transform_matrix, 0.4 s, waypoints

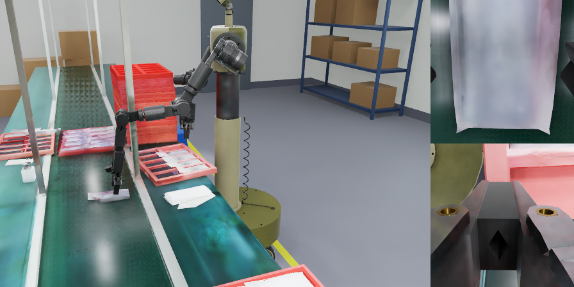R 306 9 93, 4 26 -97, 88 45 15, 0. L 583 613 34, 17 6 -98, 36 -93 0, 74. Base. Camera 72 2201 849, 3 -94 -34, -100 -3 0
right matrix: -0.474 0.880 0.038 0.306 0.855 0.449 0.258 0.009 0.210 0.155 -0.965 0.093; gripper: 0.000
left matrix: 0.917 0.360 0.169 0.583 0.355 -0.933 0.064 0.613 0.180 0.001 -0.984 0.034; gripper: 0.074
base: 0.000 0.000 0.000

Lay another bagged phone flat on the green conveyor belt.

right matrix: -0.474 0.880 0.038 0.306 0.855 0.450 0.258 0.009 0.210 0.154 -0.965 0.093
left matrix: 0.910 0.410 0.062 0.508 0.410 -0.912 0.010 0.569 0.061 0.016 -0.998 0.076; gripper: 0.076
base: 0.000 0.000 -0.001
